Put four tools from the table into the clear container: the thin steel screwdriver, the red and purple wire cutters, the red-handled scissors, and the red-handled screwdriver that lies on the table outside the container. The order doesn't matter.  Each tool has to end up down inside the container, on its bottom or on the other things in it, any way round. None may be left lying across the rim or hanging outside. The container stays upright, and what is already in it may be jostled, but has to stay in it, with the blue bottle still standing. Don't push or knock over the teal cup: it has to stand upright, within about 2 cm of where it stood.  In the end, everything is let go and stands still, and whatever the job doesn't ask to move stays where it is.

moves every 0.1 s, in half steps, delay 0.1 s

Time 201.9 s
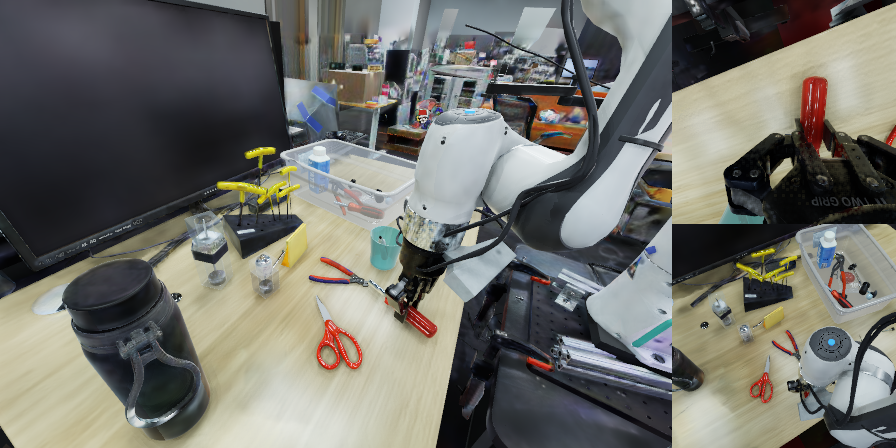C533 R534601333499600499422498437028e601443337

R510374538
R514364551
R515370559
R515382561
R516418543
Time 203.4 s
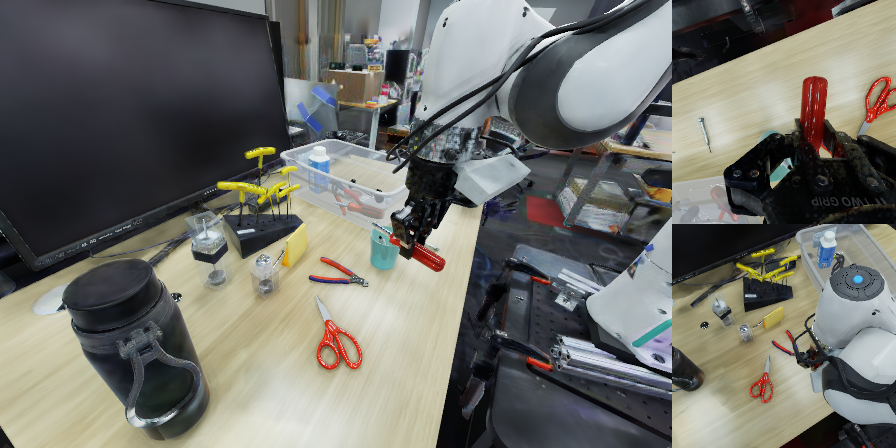C533 R534574344500600500423500436028e624435328

hold
hold
hold
hold
hold
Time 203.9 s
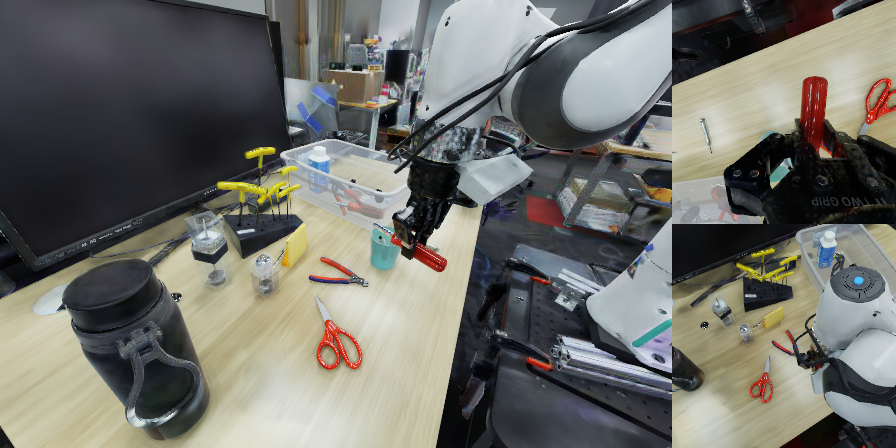C533 R534574344500600500423500436028e625435327

hold
R496494508
R495488516
R492472542
R489458565
R486448581
R482442589
R482444591
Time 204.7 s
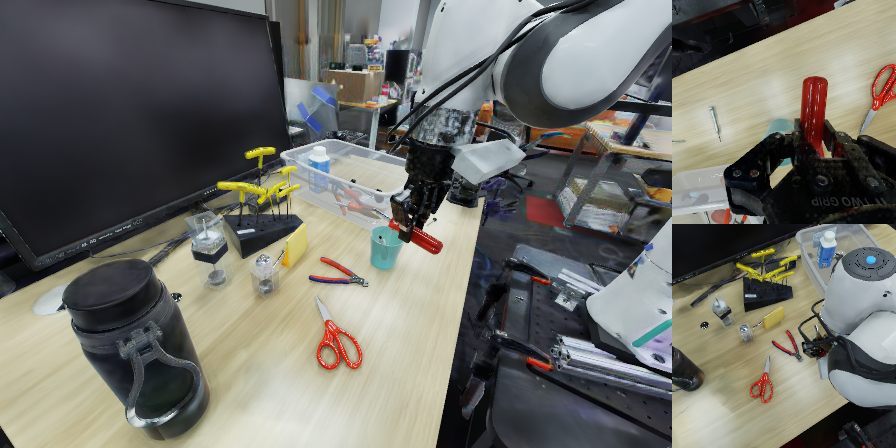C533 R534570351499600501422500437028e627434327

R485460565
R485464567
R485468571
R484464585
R485472573
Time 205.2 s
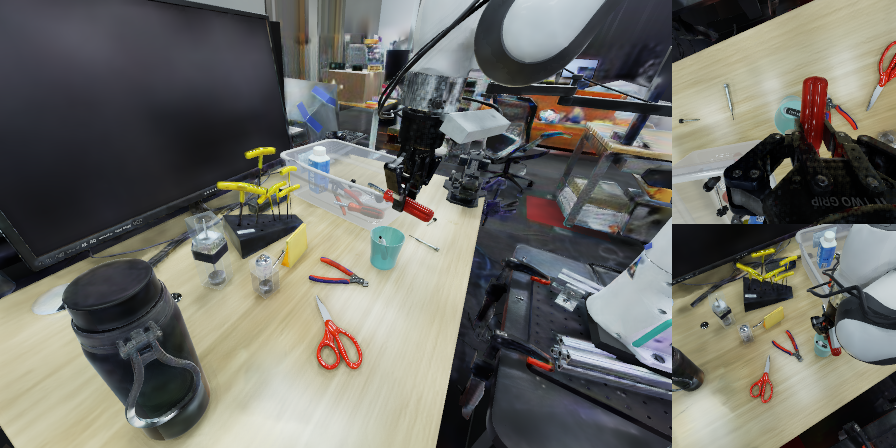C533 R532562366498600500422499437028e628434329

R484478579500496494490
R482484583500496494490
R478486595500496494490
R480494579498496494490
R478500585498498494490
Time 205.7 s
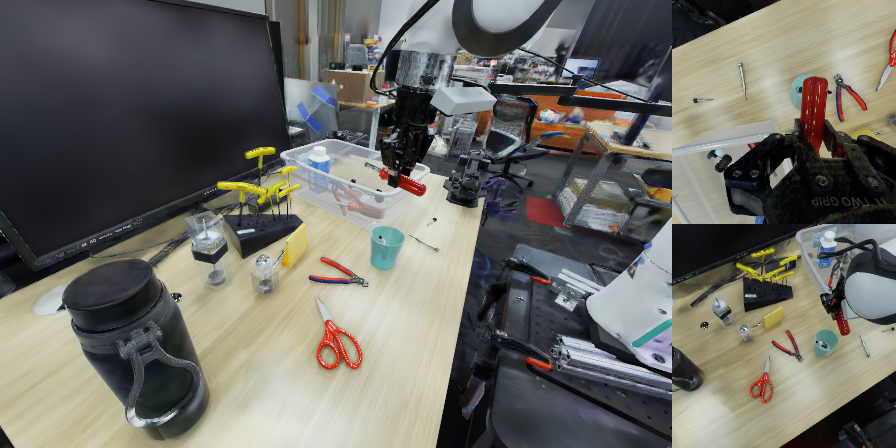C533 R531556379498600500422498437028e627434331

R478504591500498494490
R477506603500496494490
R480508585500496494490
R480514587500496494490
R478520591500498494490
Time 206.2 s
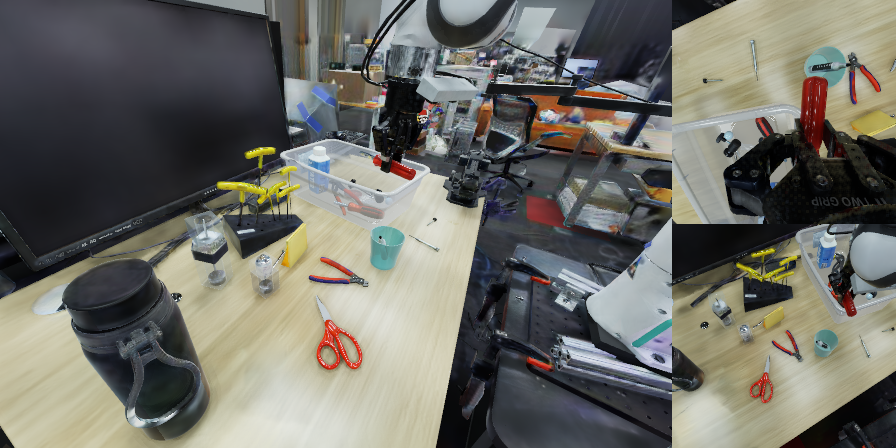C533 R529554393498600500422498437028e622436337

R477524603500498494490
R480524585500498494490
R480532589500498494490
R480538591500496494490
R479542601500496494490
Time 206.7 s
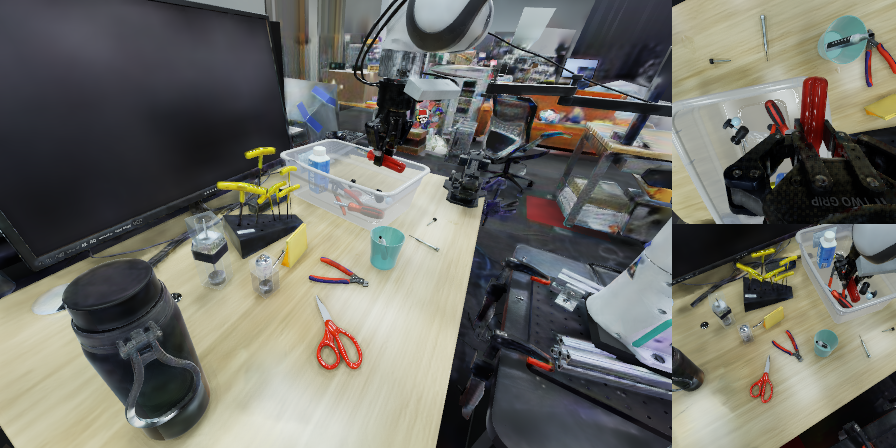C533 R526556406497600500422498437028e616438345

R482538585500496494490
R482546587500498494490
R482556587502498494490
R480564595502496494490
R484556579502496494490
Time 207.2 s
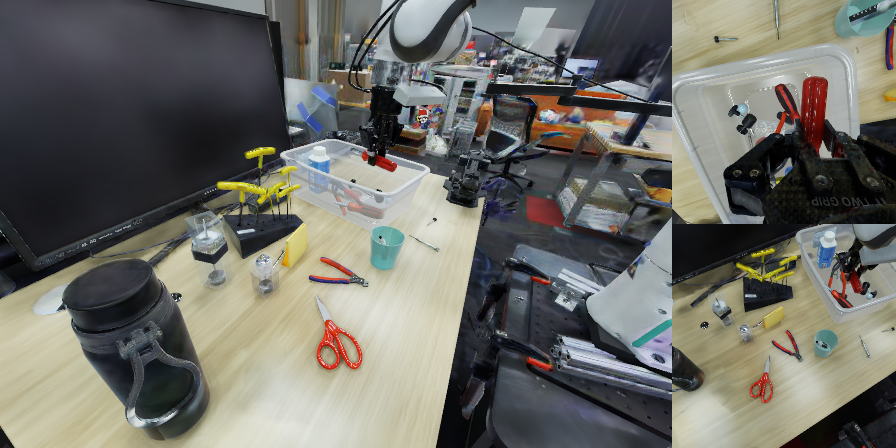C533 R525561419498600499422498437028e610442353

R481568577502496494490
R481578575502496496490
R479590577
R481576567
R483586565504498498490
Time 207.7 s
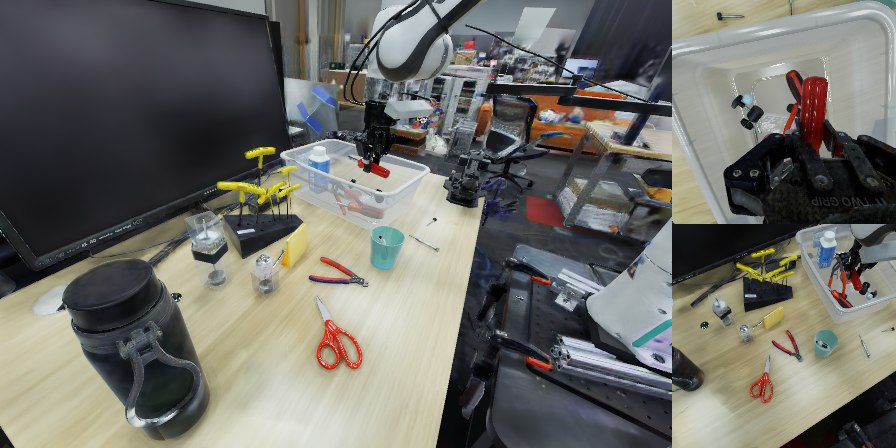C533 R524571429499600498422498437028e604448361

R483590561506498498490
R483594559506498498490
R484582553506496498490
R486576549506496498490
R488568545506496498490
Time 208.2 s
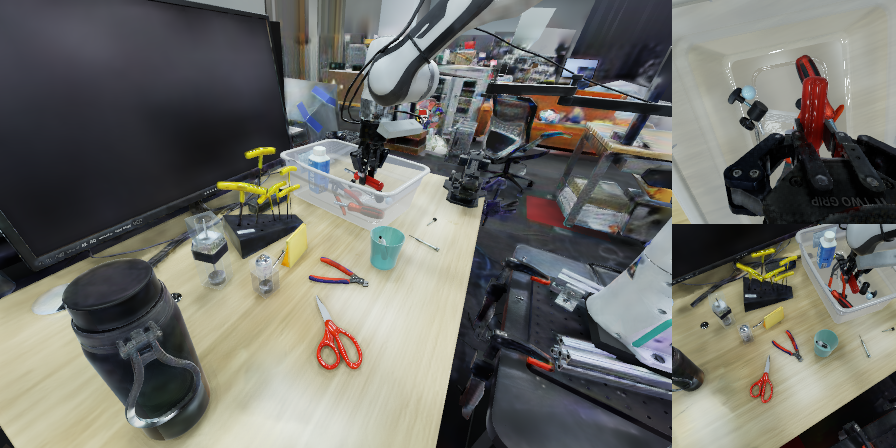C533 R522583435499600497422497437028e599455368

R488562543506496498490
R490556539506496498490
R492548534506496498490
R493546530506496496490
R493544528506496496490
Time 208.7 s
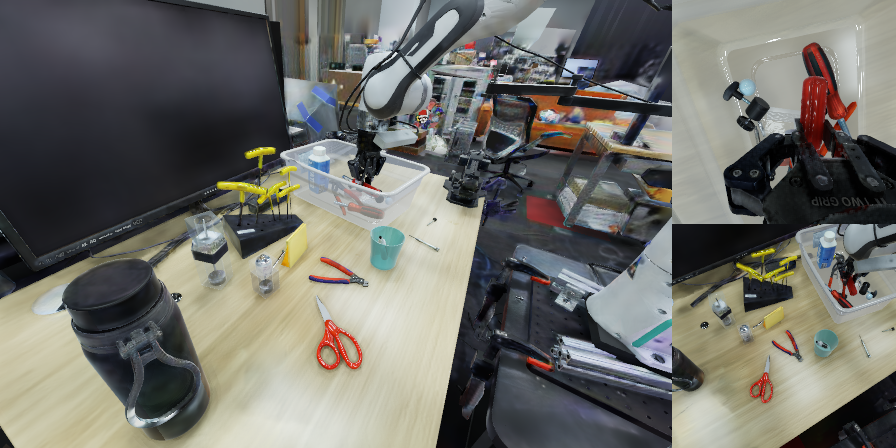C533 R522589438499600497422497437028e596460372

R495544526506496498490
R495544526506496498490
R495546524506496498490
R495540524506496498490
R495534522506496498490
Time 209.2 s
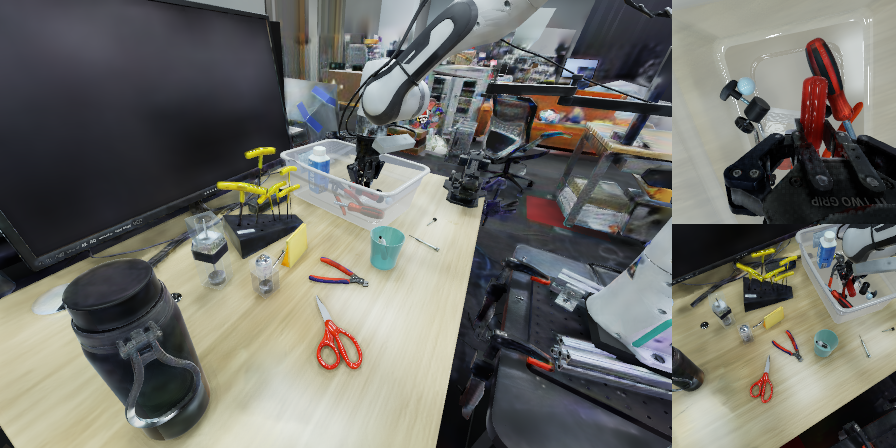C533 R521593439499600497422497437028e595462373

R497528522506496498490
R497526522506496498517
R497524522506496498517
R497526520506496496517
R499524516504498496510
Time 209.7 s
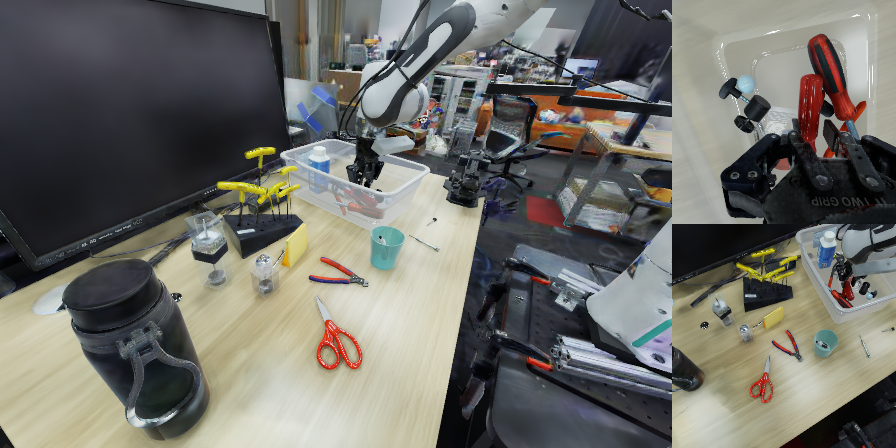C533 R521594440499600498423498437040e594463374

R496520510
R496514506
R498512500
R500512498
R502512496
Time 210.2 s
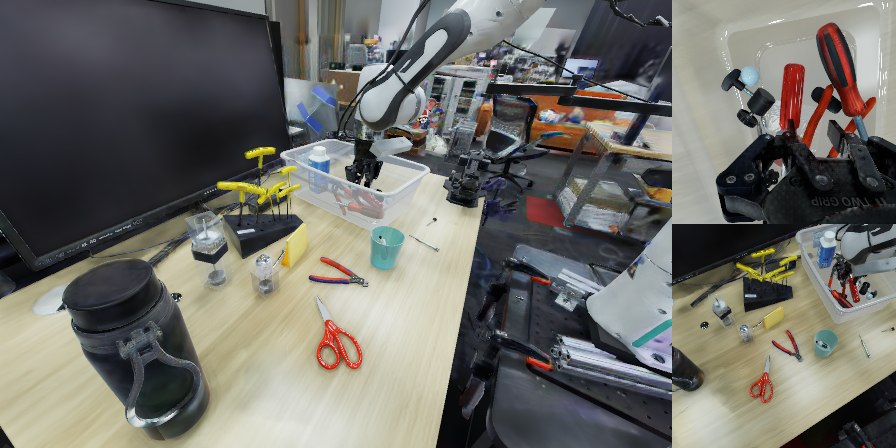C533 R521595442500600500423500436045e593464375

R502512496
R502512496
R502510496
R502510496
R502510496
R502510496
R502510496
R502510494
R502510494
R502510494
R502510494
R502510496
R502510496
R502510494
R502510494
R504502492
R508492490
R513466479
R521440471
R536404452500500500500
R553372434
R555388433
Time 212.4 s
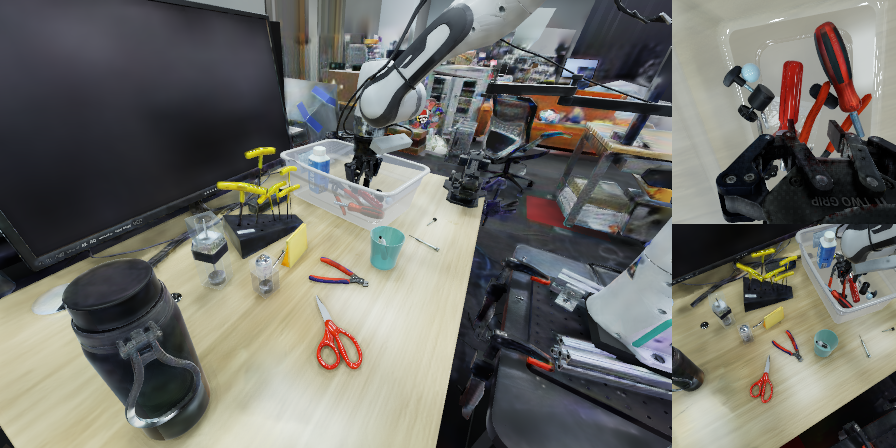C533 R520591442499600501424500435045e595462373

R570382415
R580382402494500496500
R570410413494500496500
R578406400494500496500
R585404388
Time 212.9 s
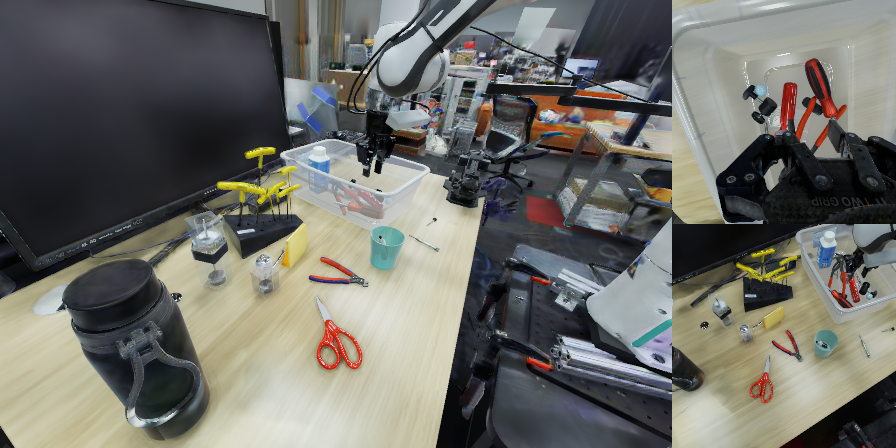C533 R527574435499600502424501434045e603449363

R574424403494500498495
R576428400494502500495
R575434398
R579438394494502500500
R585450386
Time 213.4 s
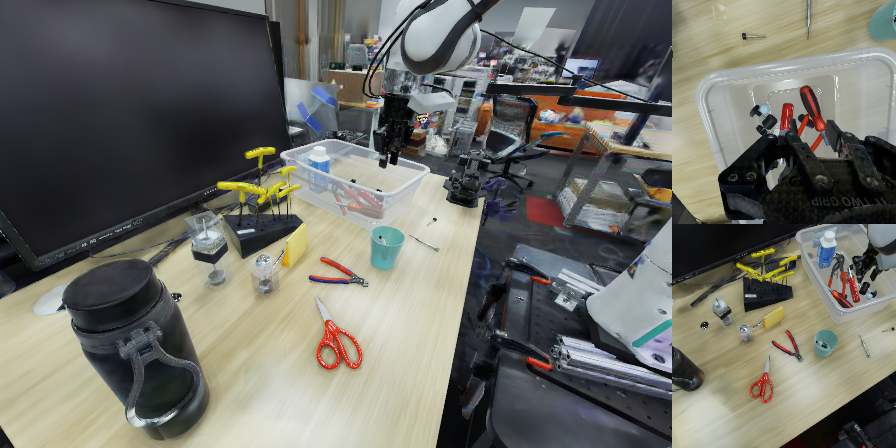C533 R535563424500600502425501434040e613441352

R589460382
R591472380496500498500
R587498386
R581522392
R576542400496502502500
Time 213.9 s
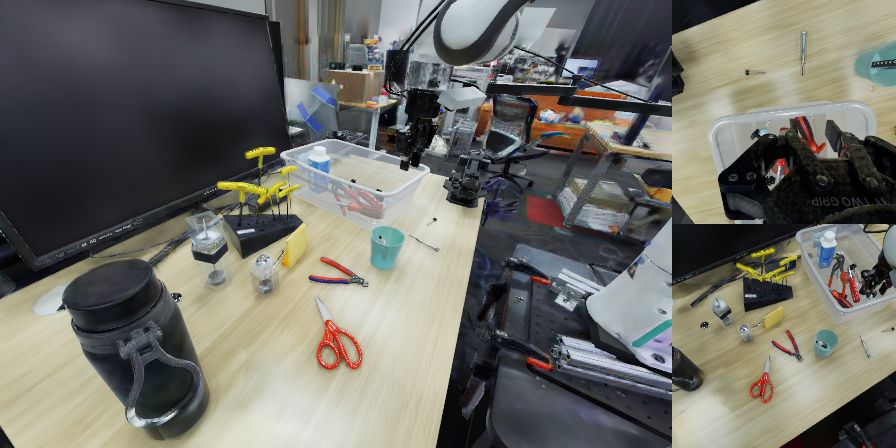C533 R546560410501600501426502433040e623436341

R564560415498502504495
R557572427498502504495
R549578436
R542582444
R536588450
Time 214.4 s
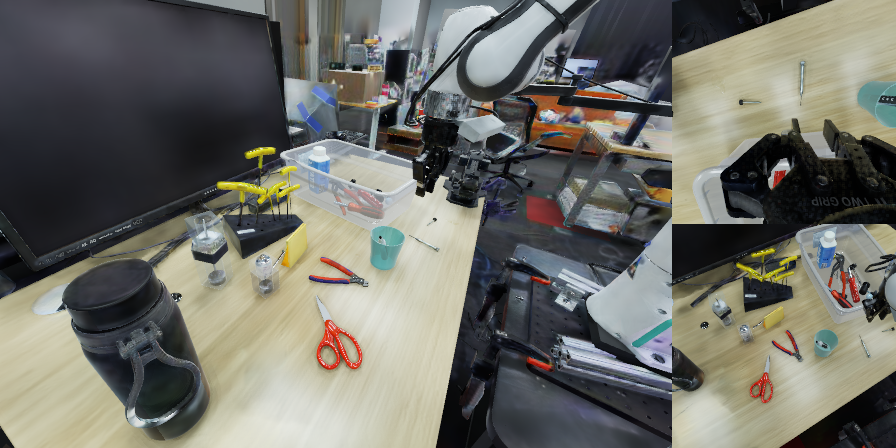C533 R555573399501600500427501432035e625435339

R532586456
R524566463
R523556467
R519546469
R519540471500502502500
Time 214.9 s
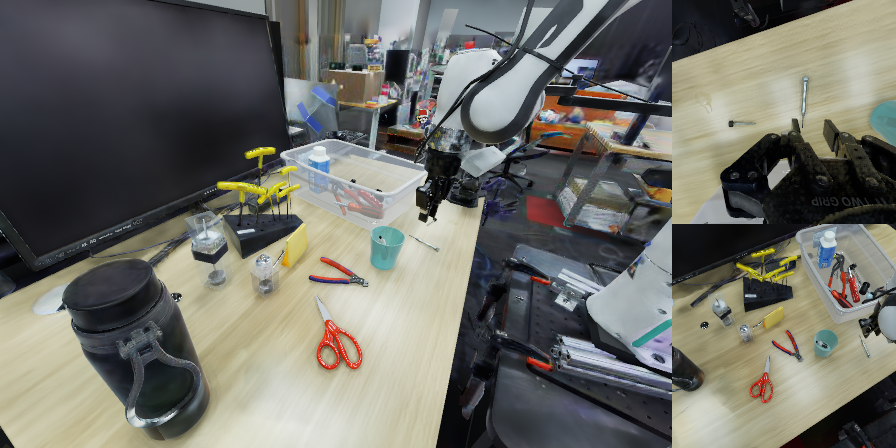C533 R558587395501600500427501432035e619437344

R519534471
R517528473
R517522475
R517516475
R517514477
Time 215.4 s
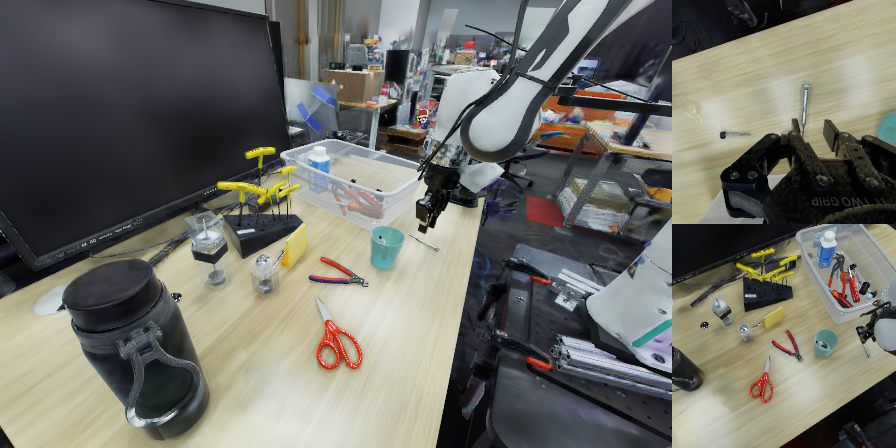C533 R559594393500600500427500431035e615439347

R517514477
R517514477
R517508477
R517504479
R515498481
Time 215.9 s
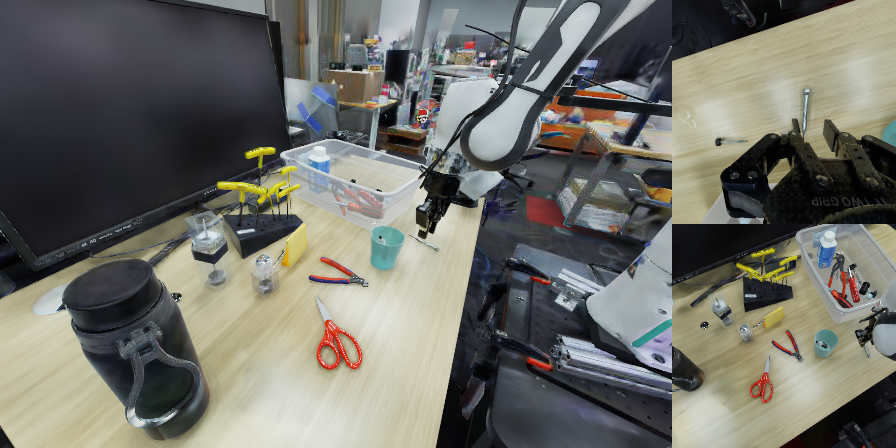C533 R560597392500600500428500431035e613440349

R515494481
R515494483
R515492483
R513492483
R509490488
R508488494
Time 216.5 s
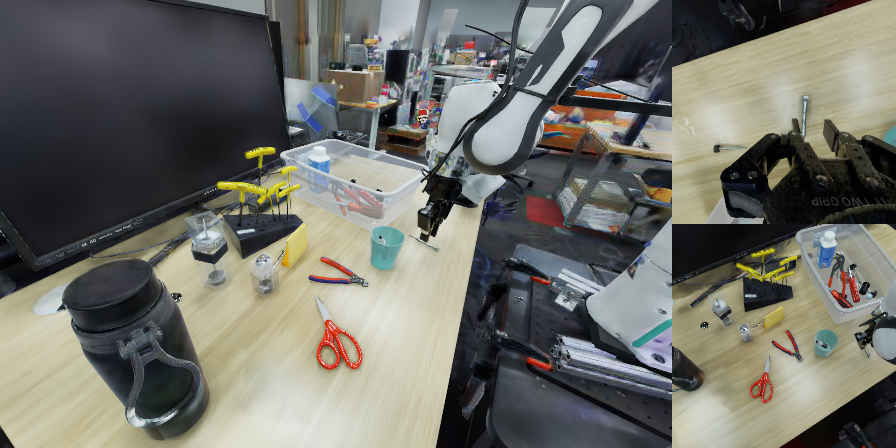C533 R561598390500600500427500432035e613440349

R504488500
R504492502
R502496504
hold
hold
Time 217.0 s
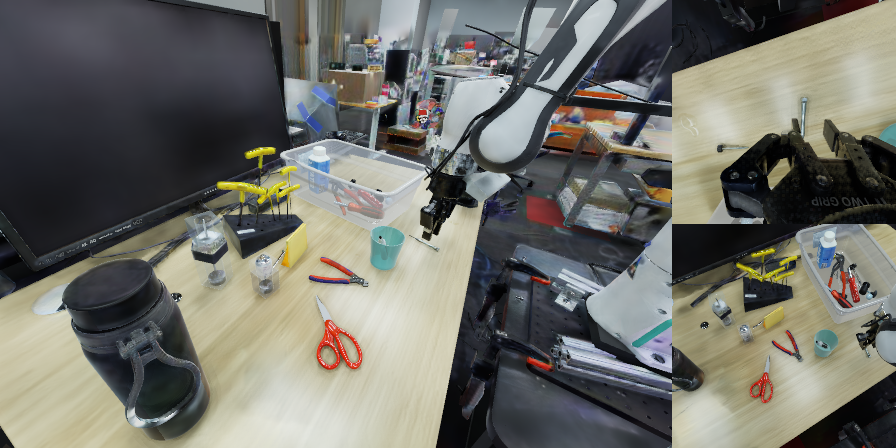C533 R561596390500600501426500432035e615439347

R500504500
R500504500
R498504498
R500504500
R500504500
R500504500
R500504500
R500514500498496498500
R500524502498494498500
R500532504498490498500
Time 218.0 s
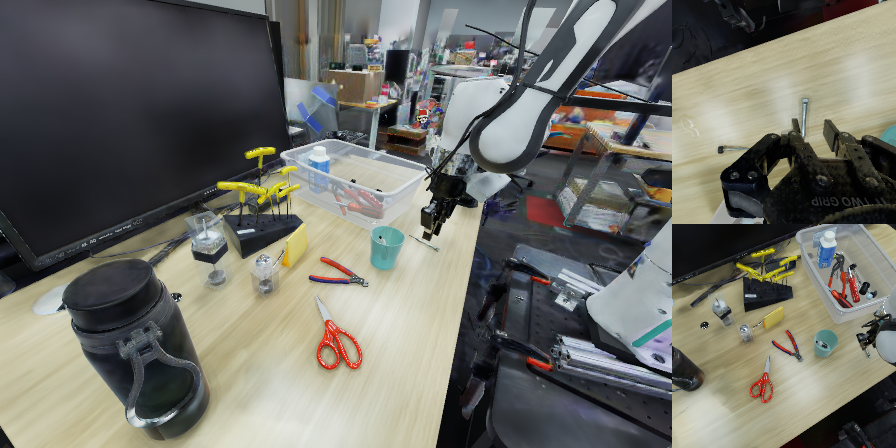C533 R562596390500600500426500432035e615439348

R496536508498488500500
R493534512500490502500
R489532515502494504500
R489528513502496504500
R488524511
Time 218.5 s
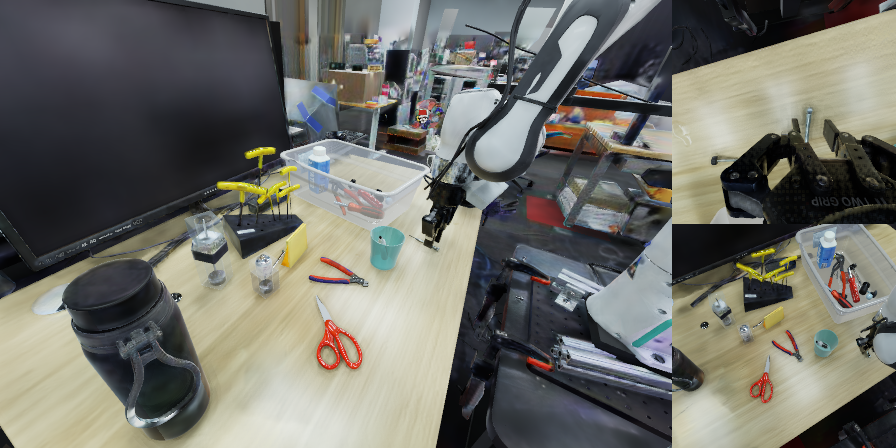C533 R563602389502600498429500430035e611441351

R489518513
R487514513504496504500
R487508513504496504500
R489506513504496504500
R489504513504496504500
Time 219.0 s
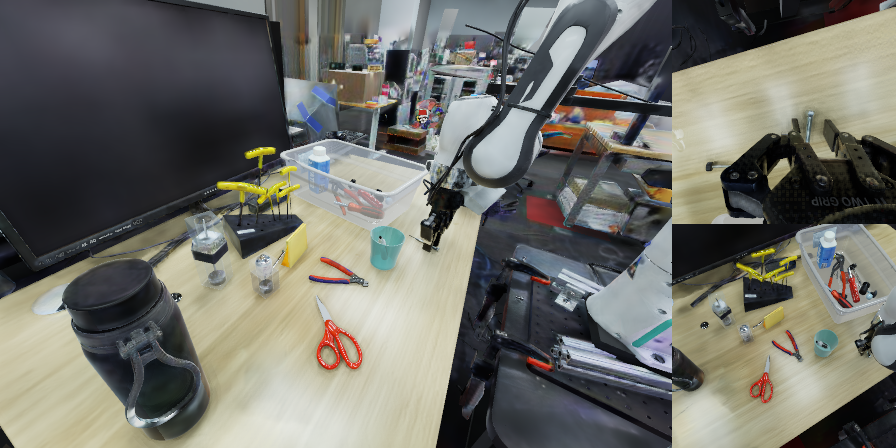C533 R563604389502600498429500430035e609443353

R489504513504496504500
R492504510
R494504508
R500502504502498500464
R500500500500500500464
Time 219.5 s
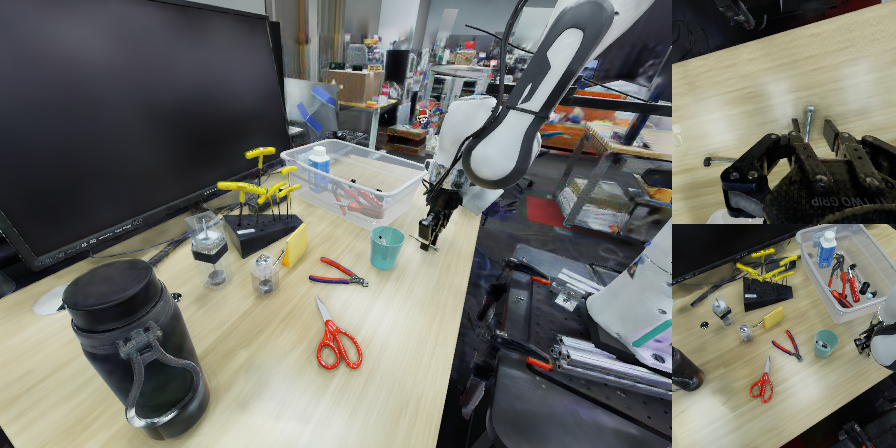C533 R562604390500600499430500429033e609443354

R500500500500500500468
R494498504500500500478
R494498504500500500488
R496498504500500500493
R498498502500500500493
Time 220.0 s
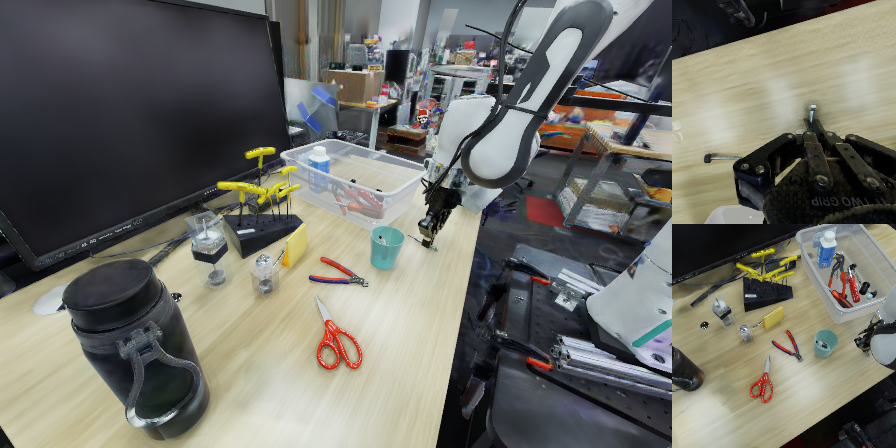C533 R561604391500600500430499429007e609443354

R502498500500500498493
hold
hold
R502492500
R502486500
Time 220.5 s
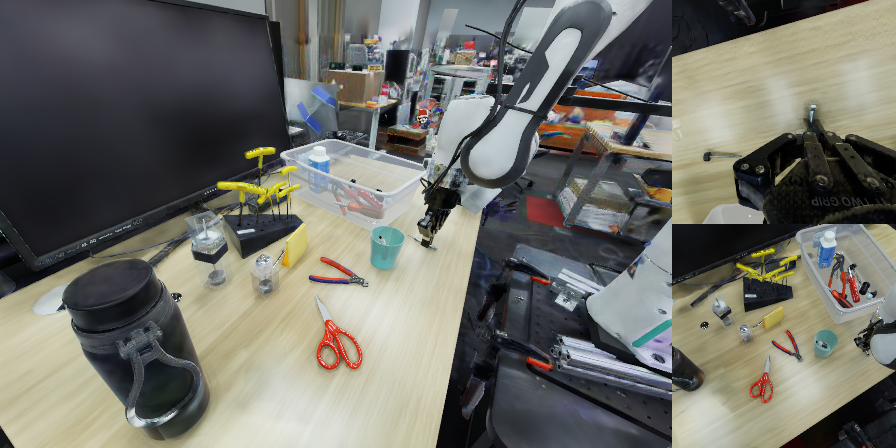C533 R561604391500600500430500429007e609443354

R502466498
R502446498
R504416496
R506390494
R508366492
R509350488
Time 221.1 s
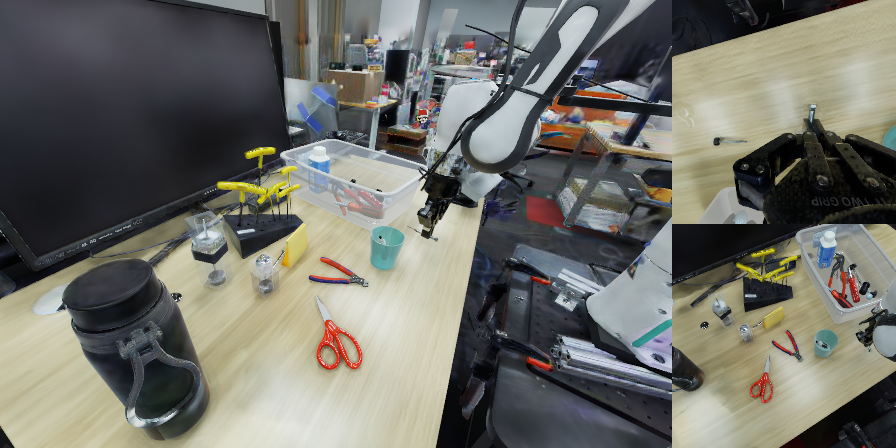C533 R560596392500600500430500429007e615440348

R511342485
R511340481
R511352479
R509366480
R509410480
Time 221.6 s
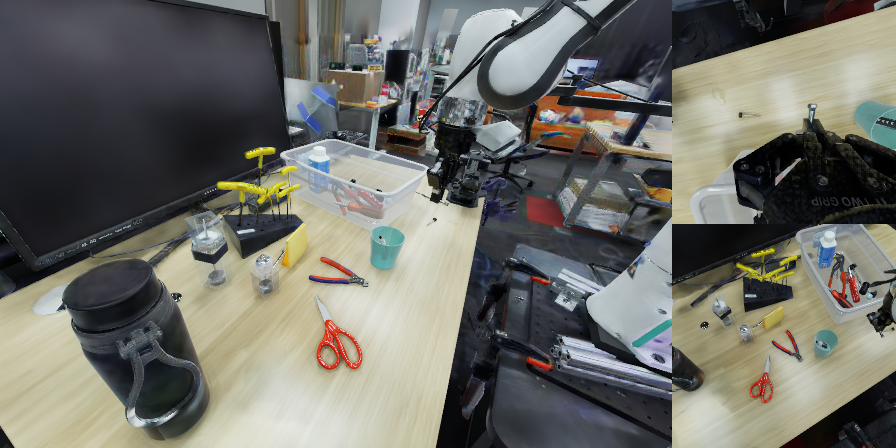C533 R560570393501600501430502429007e631434332

R509448480
R507478482
R507492482
R507496482
R505496482
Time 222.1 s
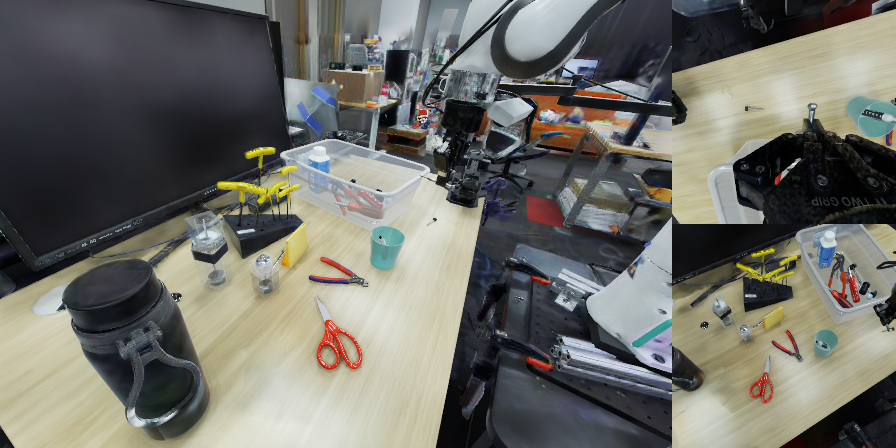C533 R560562393500600502430502429007e637433326

R505496486
R504494490
R502494494
R502496496
hold
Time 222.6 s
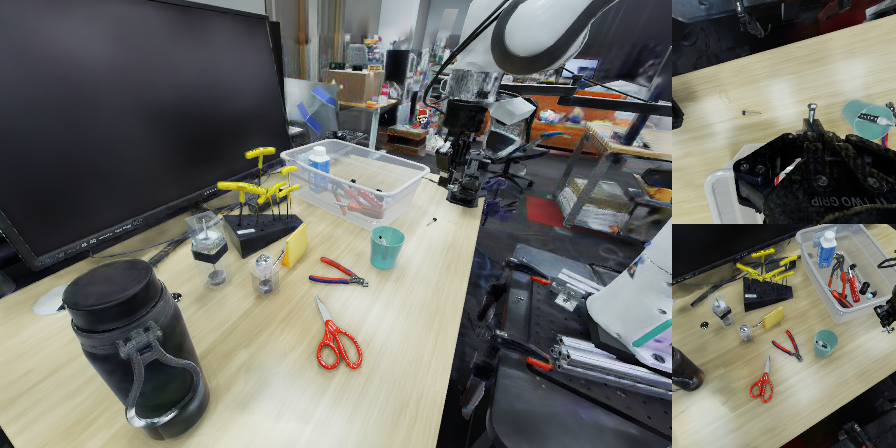C533 R561561391500600499430500429007e638433326

hold
R502502498
hold
hold
hold
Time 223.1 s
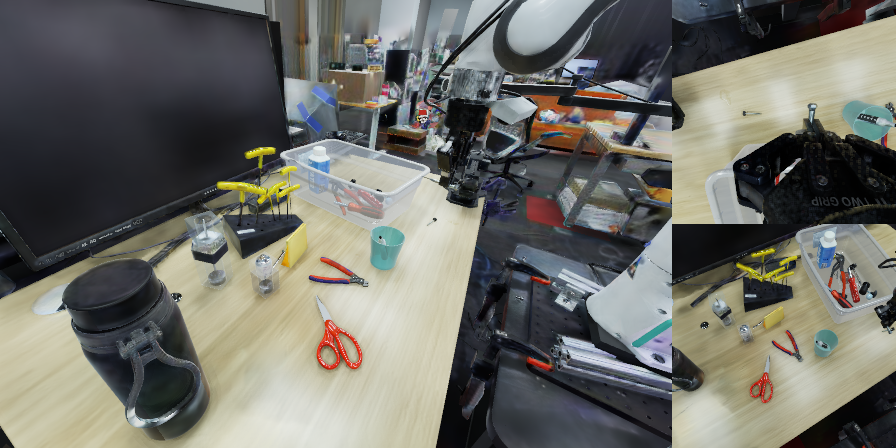C533 R561561391500600499430500429007e638434325

hold
R492496506
R486492511
R467482530500498500493
R450472548500496500493
R433476565
R423486578498496498493
R424500584498496496493
R424516592498496494493
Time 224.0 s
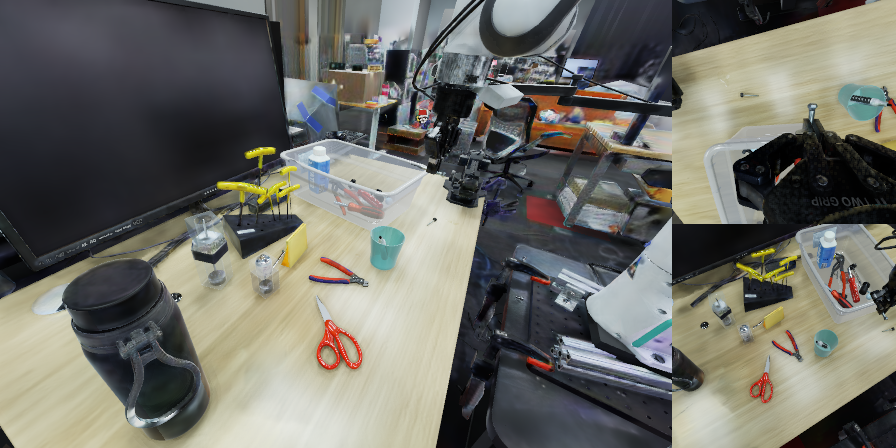C533 R553555397497600501431499428007e635434328

R426526595498496492493
R428532597498494492493
R428538597498494492493
R428544599498494492493
R430548597500496492493
